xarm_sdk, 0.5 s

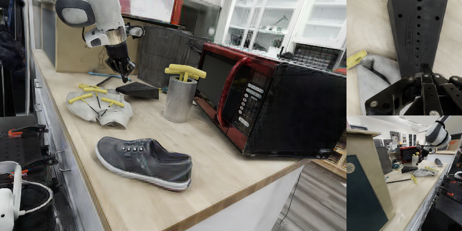R 496 75 100, 43 24 -87, 51 -86 2, 0. Camera 144 -657 307, 61 70 -38, 79 -59 18
arm.set_servo_cartesian([495.7, 74.7, 100.3, 179.0, -29.5, 31.1])
arm.set_gripper_position(0)

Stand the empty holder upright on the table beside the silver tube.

arm.set_servo_cartesian([504.3, 81.4, 97.3, 180.1, -22.9, 29.3])
arm.set_gripper_position(508)
